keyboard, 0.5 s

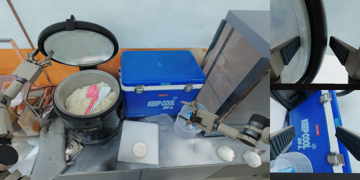R 267 660 462, -62 35 70, 7 -87 49, 75. L -430 464 661, 30 -22 93, -94 -21 26, 58. Camera 988, 3 75 66, 100 -4 0

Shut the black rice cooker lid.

L> d3 f2 s25 i1 e4 j9 x2
